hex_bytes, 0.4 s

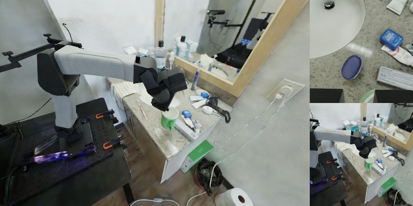R 46 384 345, 33 81 49, 83 0 -56, 5. Camera 518, 1 70 72, 100 -1 0

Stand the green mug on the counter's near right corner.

64E9198248258277B4FFF
